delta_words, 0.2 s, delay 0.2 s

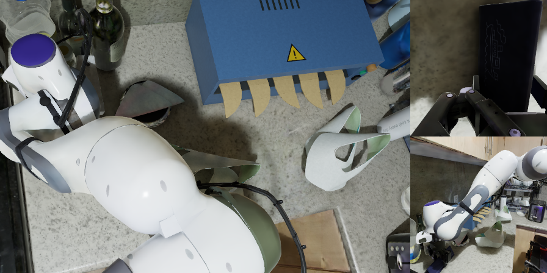R -152 942 303, 0 100 -1, 25 -1 -97, 63. Camera 953, 21 94 28, 98 -22 0

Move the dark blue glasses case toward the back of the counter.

R left 1 down 1 away 2 cw 1 close 40
